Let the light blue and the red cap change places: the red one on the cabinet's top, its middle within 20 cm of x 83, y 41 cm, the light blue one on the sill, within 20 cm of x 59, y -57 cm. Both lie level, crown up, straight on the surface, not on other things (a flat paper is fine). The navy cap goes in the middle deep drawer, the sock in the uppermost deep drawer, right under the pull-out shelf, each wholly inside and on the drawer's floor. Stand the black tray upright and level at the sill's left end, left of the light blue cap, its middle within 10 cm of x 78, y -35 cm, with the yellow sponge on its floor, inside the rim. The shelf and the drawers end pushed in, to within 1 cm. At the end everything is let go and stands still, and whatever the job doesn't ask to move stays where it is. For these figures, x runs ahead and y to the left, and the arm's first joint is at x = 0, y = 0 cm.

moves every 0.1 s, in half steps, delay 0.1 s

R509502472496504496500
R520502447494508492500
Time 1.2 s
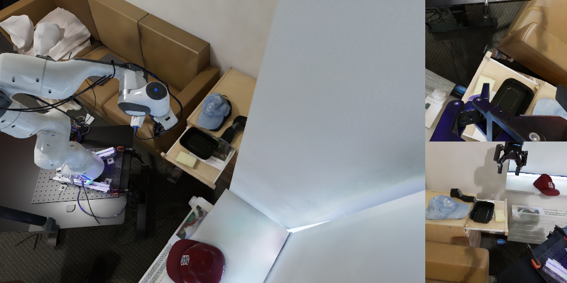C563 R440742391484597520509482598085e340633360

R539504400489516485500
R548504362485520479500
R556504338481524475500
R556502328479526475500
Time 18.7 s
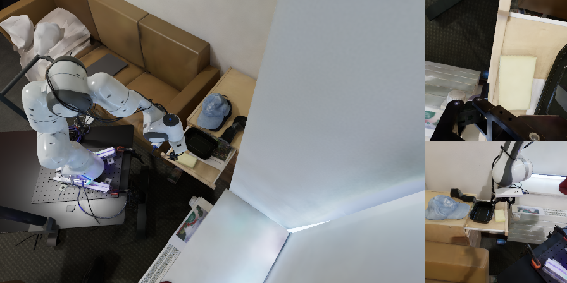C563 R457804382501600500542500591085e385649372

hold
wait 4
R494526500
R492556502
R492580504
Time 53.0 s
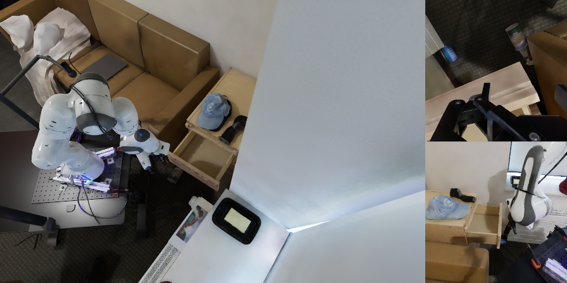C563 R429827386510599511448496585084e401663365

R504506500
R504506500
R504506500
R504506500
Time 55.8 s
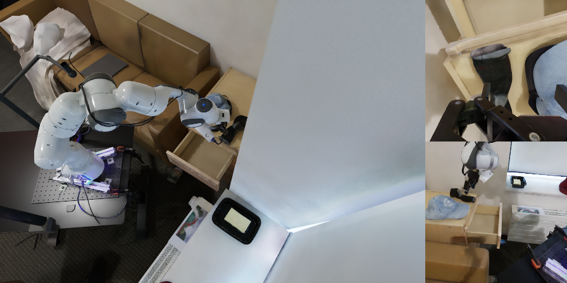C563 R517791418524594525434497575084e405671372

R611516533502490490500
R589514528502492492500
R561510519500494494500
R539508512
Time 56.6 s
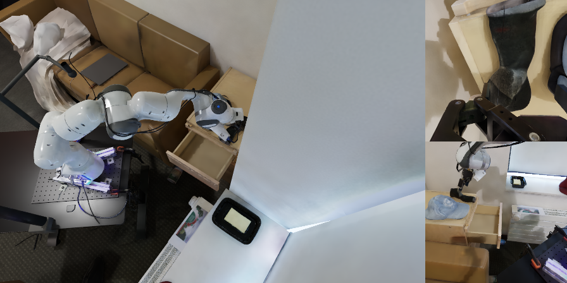C563 R534793424527592530430498571084e413686373

R506504502
R504504502
hold
hold
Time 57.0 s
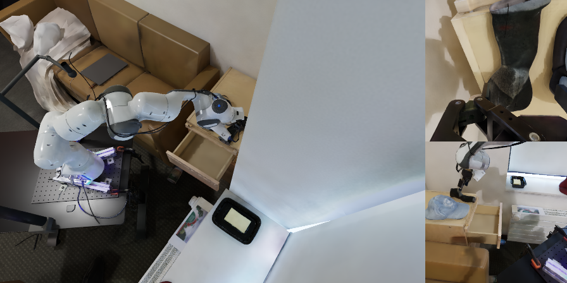C563 R535793424527592529429499570084e414688373

hold
hold
hold
R502524502
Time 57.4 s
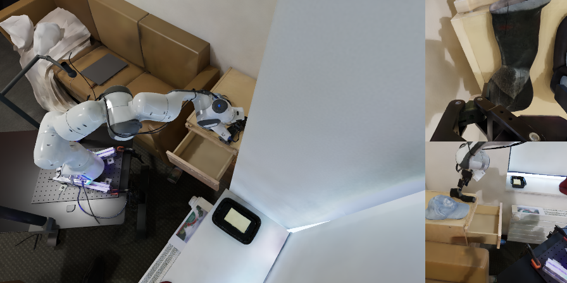C563 R535793424528592529429499571084e414689373

R504548506
R510570510500502500500
R515584515
R523582519
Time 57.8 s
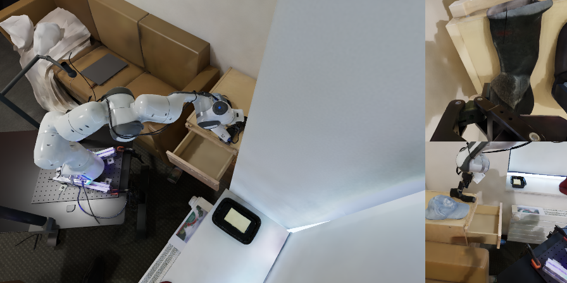C563 R534799424526592529430498571084e415692374

R531576521
R533566520498502494500
R535558520498502494500
R531546515498502494500
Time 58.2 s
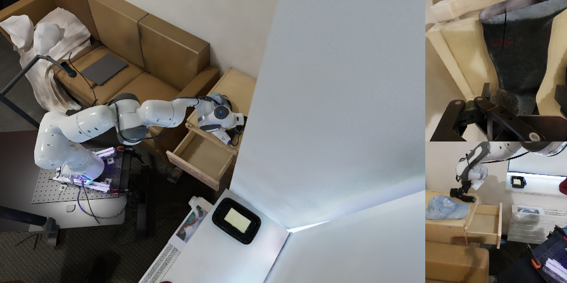C563 R536812427526592529430497571084e417704376

R527534513
R522522507
R518514505
R514506503496500498460
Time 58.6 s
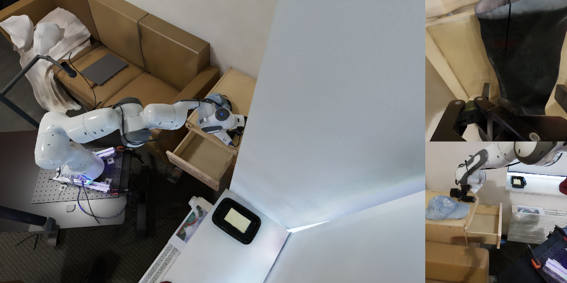C563 R538816429527592529431497572084e417711377

R512502501496500498460
R508500500496500498460
R506502500496498498460
R504502500496498498460
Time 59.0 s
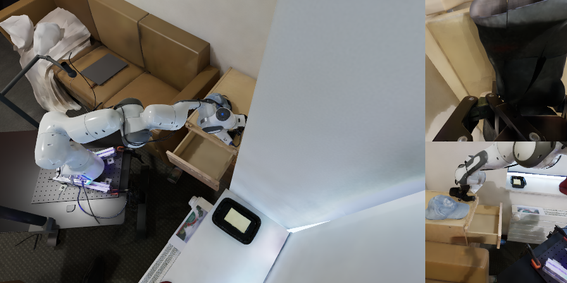C563 R539816429527592529431498572061e417713378

R502504500496498498460
R500508500498500498460
R500508500498500500460
R494476494500500500460
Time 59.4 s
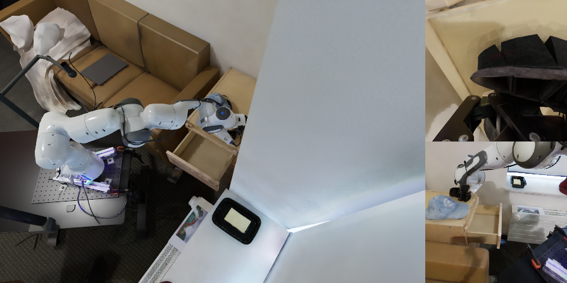C563 R540816429528592528430499571058e417713378

R489446487
R479408479
R469376473
R459362468500500502460
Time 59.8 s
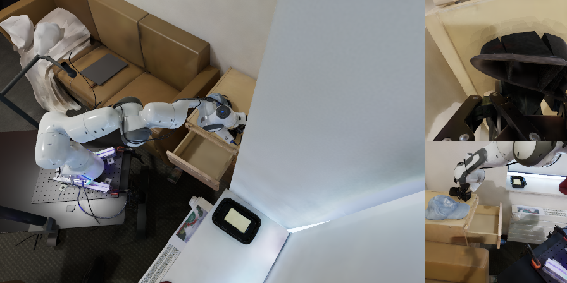C563 R541810428529592528430500571049e417708377

R451360468502500504460
R445384473502500504460
R443410477502500506460
R445444487502500506460
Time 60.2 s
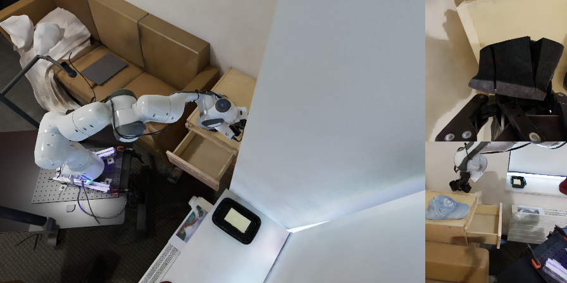C563 R540793424530591527430502572044e415694375

R450466494504500506460
R458480498504500506490
R464484498504500504490
R470482499
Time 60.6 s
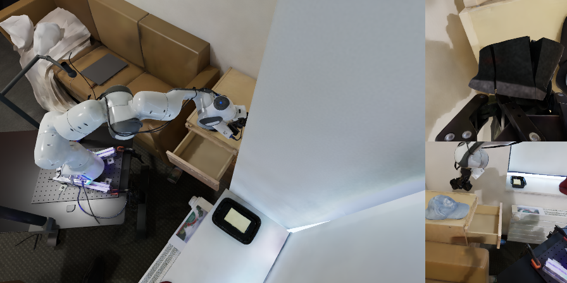C563 R538791424529592526430502572044e414689374

R472478499
R474480499
R474490501
R474508501
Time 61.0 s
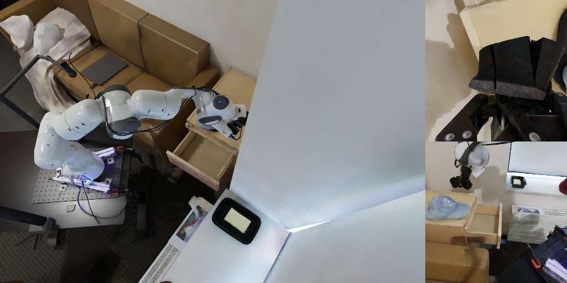C563 R537787423530592527431501572043e413686373

R478520501
R486524501
R494518500
R502508500
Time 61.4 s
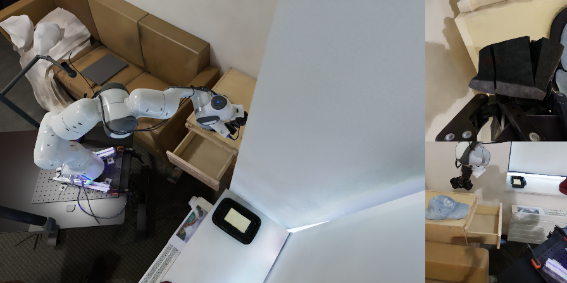C563 R533788423528592528430499572043e412683373

R506502500
R508498500
R508498502
R508500502
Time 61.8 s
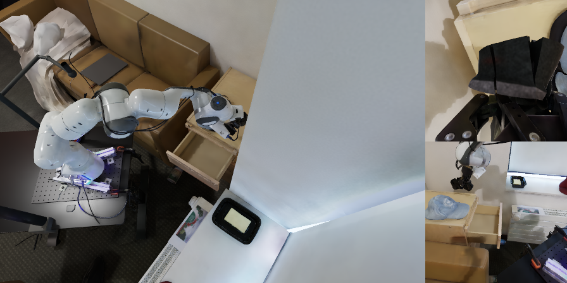C563 R533789423528592528430499572043e412683373

R508500502
R508500502
R508500502
R506502502
R504504502
R502506502
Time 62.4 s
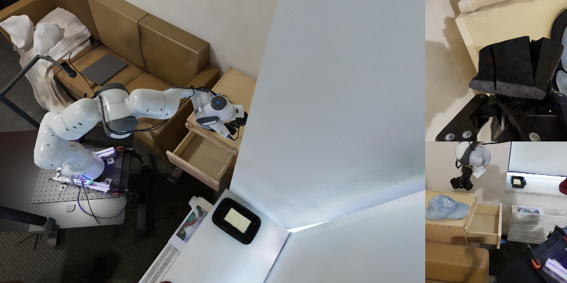C563 R534788423528592528430500572043e412683373

R502506502
R502504502
hold
hold
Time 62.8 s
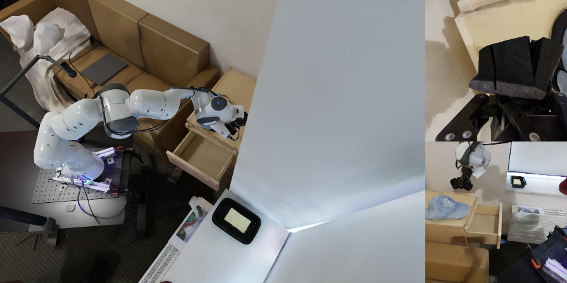C563 R534789423528592528430500572043e412684373

hold
hold
hold
hold
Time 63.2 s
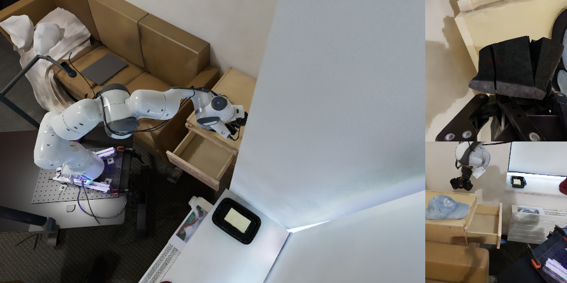C563 R535788423528592528430499572043e412684373

hold
R480504489500512504490
R463506478500524506490
R432512459498546510490
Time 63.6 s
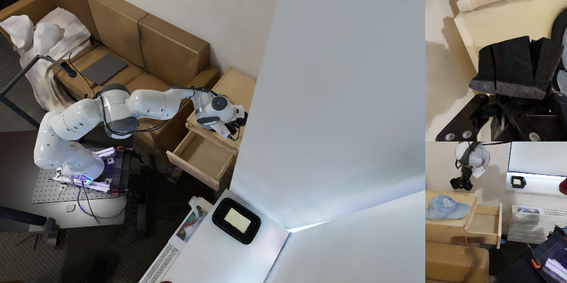C563 R534789423527592528432498574043e412683374

R407514442495562512490
R383510429493574514490
R368504420493580516490
R360498413495584516490
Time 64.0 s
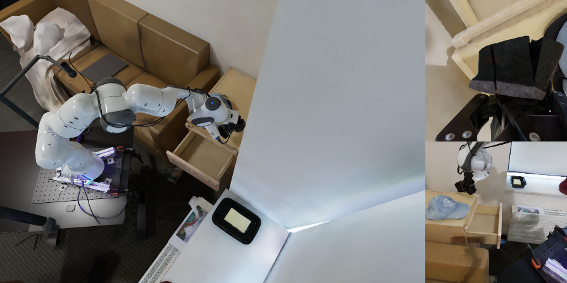C563 R524795417527595517458495591043e407677378

R356496409495584514490
R354498407495586514490
R354500407497586514490
R364502416497582512490
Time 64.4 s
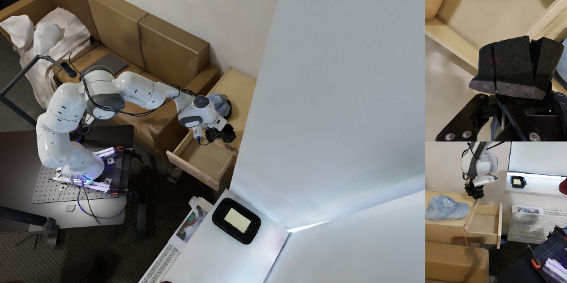C563 R507797407523597504498497600043e399668384

R373504422497576512490
R395508435500566510490
R410512448500558508490
R428516457500544508490
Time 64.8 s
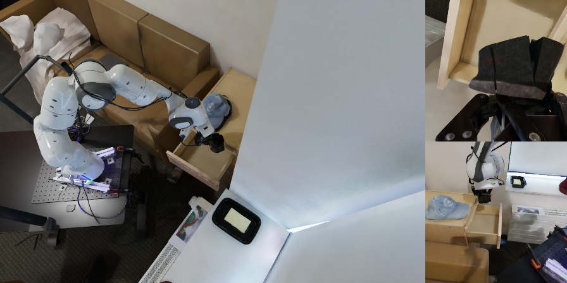C563 R494800399518598496530499595043e394663388

R440518463500534506490
R447544470500522504490
R453570470500516502490
R465604476500512500490
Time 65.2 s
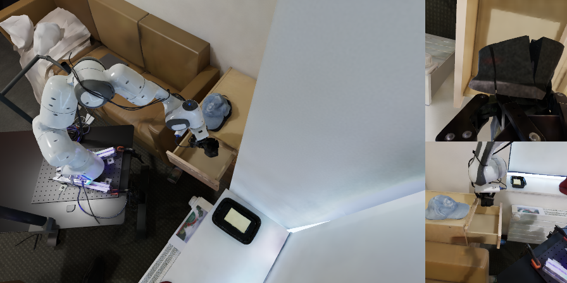C563 R488805396514599494540500592043e394665390

R479632485500508498490
R488646489500508498490
R500652492500506498490
R510648492502506496490
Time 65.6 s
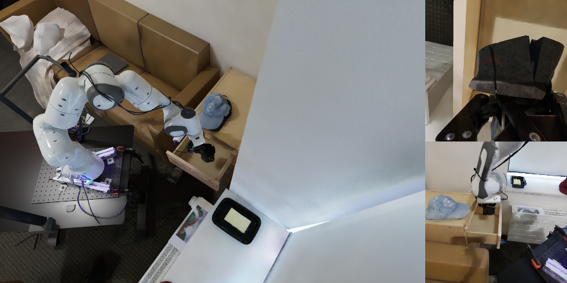C563 R484824395513599493542501591043e400675393

R516646495502506496490
R516630495502506496490
R516616495502506496490
R516600497502506494490
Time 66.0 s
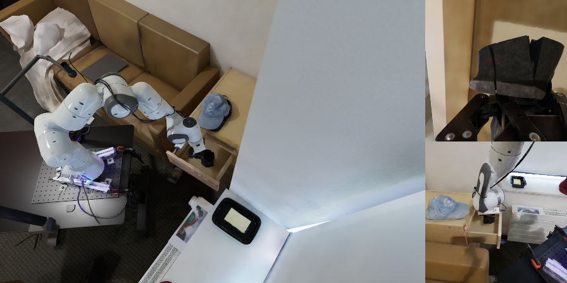C563 R484844395512599492542502591043e407690394

R516588497502506494490
R514580497502506494490
R512574495502506494490
R512560493502506496490
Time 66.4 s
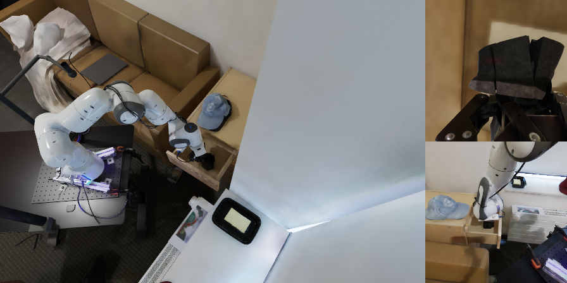C563 R485856396513599492541502591043e410701395

R508550492502508496490
R502542490502508498490
R497542488502506498490
R493538488502506500534
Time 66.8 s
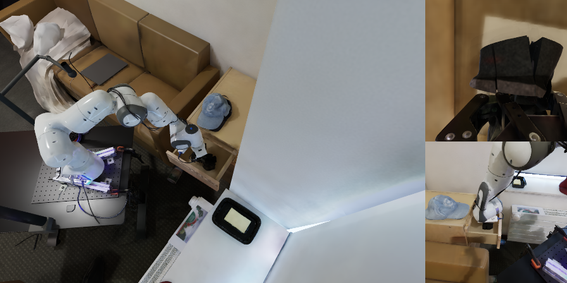C563 R487858396515599493542501591043e410705395

R492534490502506500534
R492530490502506500534
R492526490502506500526
R498514490502506498517
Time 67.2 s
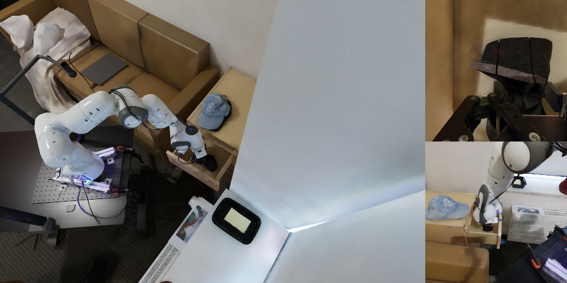C563 R486862396514599492541501591068e411707394

R502506490502506498508
R504500492502506496500
R502498494
hold
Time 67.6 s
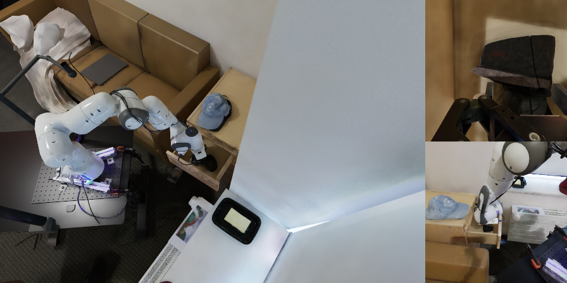C563 R486863395514599493543500590076e411709394

R496500500
R494500500
R494500500
R494498498
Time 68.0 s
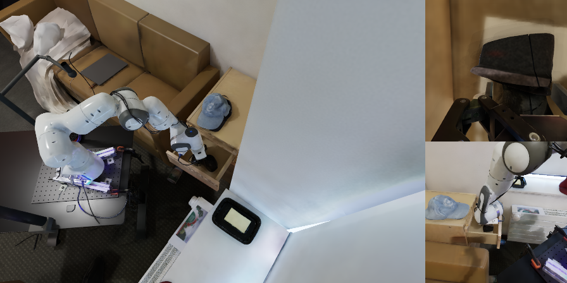C563 R487863395515599493544499590076e411709393

R494498498
R496498498
R496498498
R498496500
R498496500
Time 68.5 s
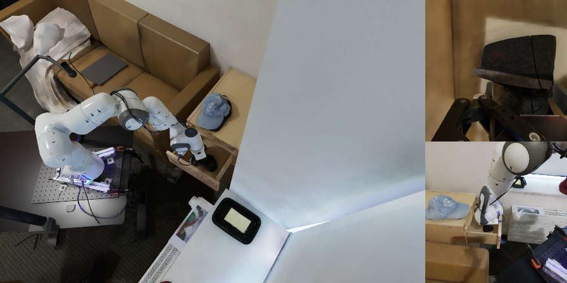C563 R486864395515599493544499590076e411709393

R498496500
R498496500500500502509
R498496500500500502509
R500466500500500502508
R500438500
R498396500
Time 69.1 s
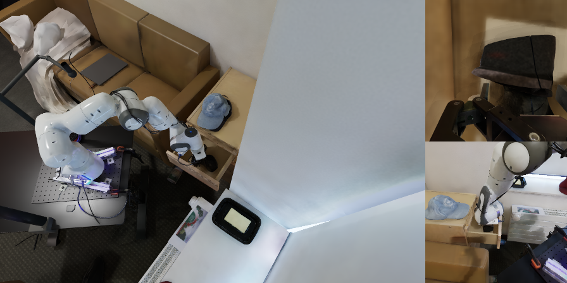C563 R487862395515599493544499590086e411706393

R494364498
R488348495
R480342493498498506500
R472362489498498506500
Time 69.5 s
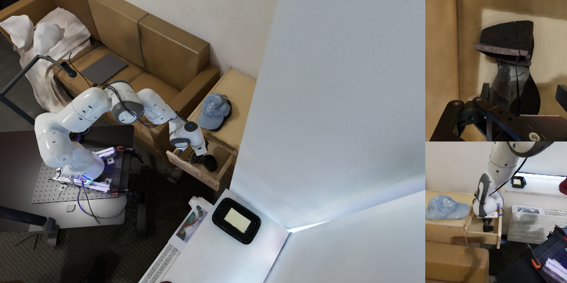C563 R489846396517598494545498589086e409695393

R467382486498496506500
R459416482498490508500
R457444478498484508500
R447464470498470510500
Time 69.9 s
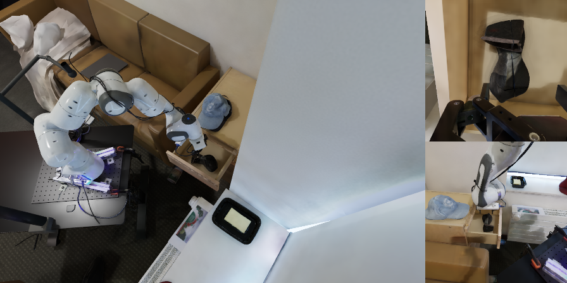C563 R487829396517598494544498590085e403680393

R442474463498458510500
R434482459498450510500
R432484457500446508500
R430484457500444506500
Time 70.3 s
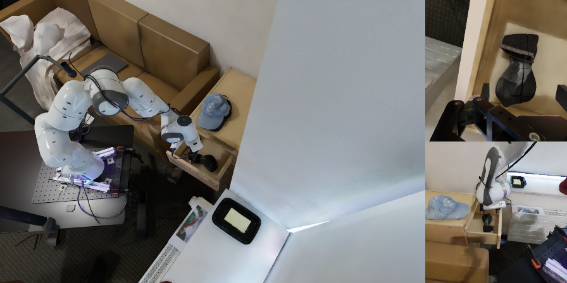C563 R478827390513599495525501597085e402673387

R428484459502442506500
R428484461502442506500
R428484463502442506500
R430482461500442504500
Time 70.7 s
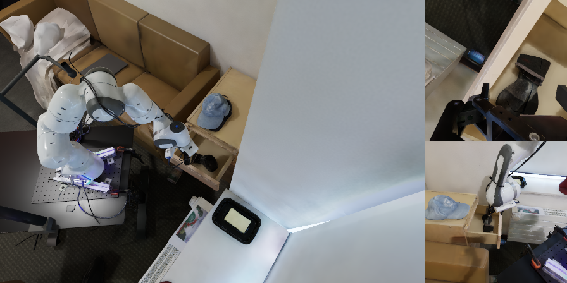C563 R468827385510599498502502600085e402669380

R432482463500442504500
R432484463502442504500
R432484463502442504500
R434484461502442504500
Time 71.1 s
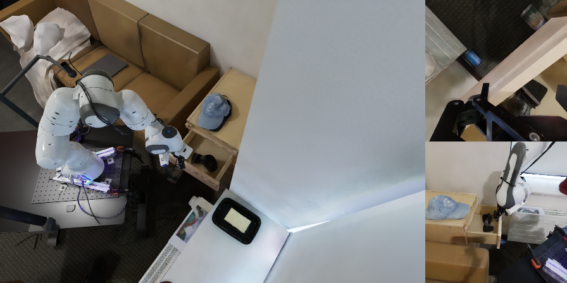C563 R457827379507600500475502597085e401665372

R434484461502442504500
R443488467502446504500
R453494474502450504500
R469504481502460502500
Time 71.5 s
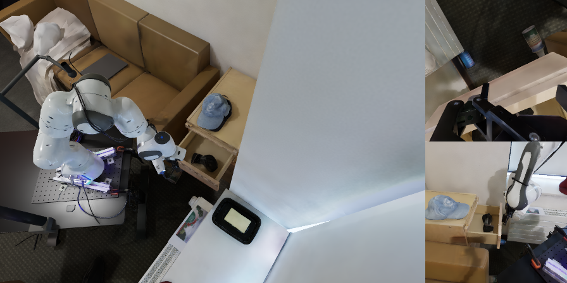C563 R447827373503600502450500587085e400662365

R479512487502470500500
R490540496502480498500
R500568500502486498500
R506574502500490498500
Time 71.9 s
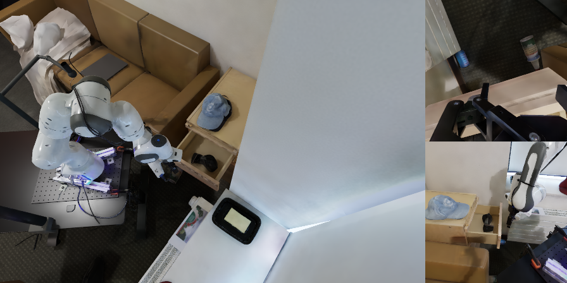C563 R441830372502600503440499580085e402664362

R514592501500492498500
R524602503500494498500
R530594503500494498500
R532594505498494498500
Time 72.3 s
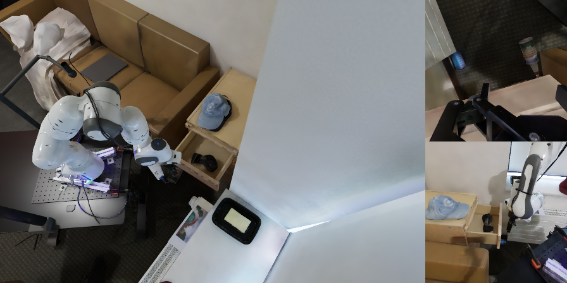C563 R440840372501600504439498579085e407672364

R534590508498494496500
R541572520498494496500
R547556530
R554538541
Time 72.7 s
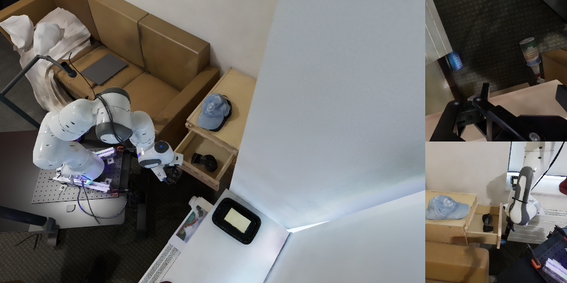C563 R441849374501600503438498578085e412680366

R556524545
R559520557504500494500
R563518569508502492500
R572518583515504489500
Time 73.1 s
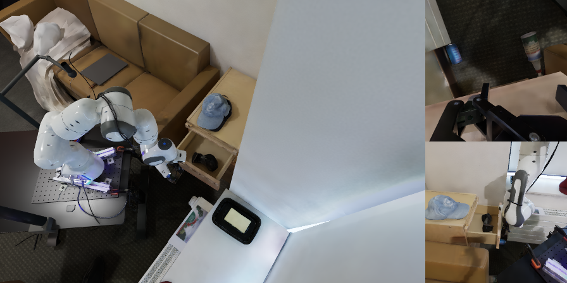C563 R447851381503600504436499577085e413684369

R580520596519504487500
R578520594519504487500
R578520596521504485500
R580520596523504485500
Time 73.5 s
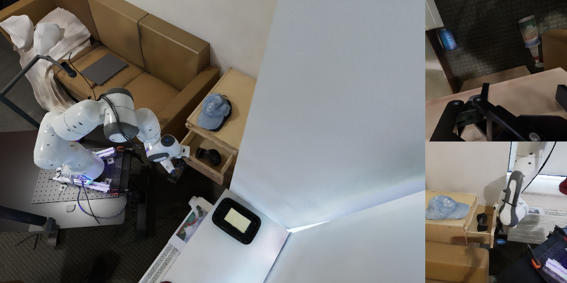C563 R454851392508599511436497576085e414687370

R574520590521504485500
R576520592523504485500
R580518594523504483500
R576518588521504485500
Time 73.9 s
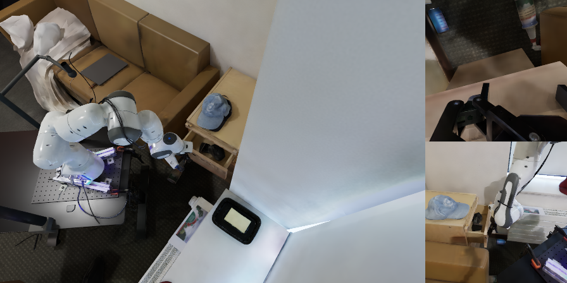C563 R460852402513597518436495576085e415691369

R576518590521502485500
R578518592521502485500
R574516584519502487500
R569514575515502489500
